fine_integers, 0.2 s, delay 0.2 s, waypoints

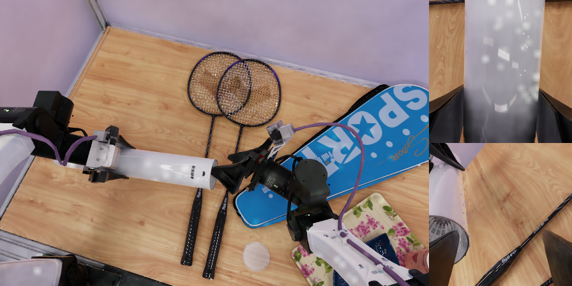R 340 33 134, 33 94 -12, 68 -32 -66, 87. L 279 255 130, 18 -81 -56, -98 -12 -15, 64. Camera 145 6 745, 36 10 -93, 28 -96 0
34006,3270,13384,-17129,-4488,-8781,8719,27884,25467,13009,17288,-16598,10594,6383

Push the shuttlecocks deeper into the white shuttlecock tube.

34303,1618,14019,-17577,-4614,-9433,8662,27919,25485,12985,17305,-16528,10667,5412
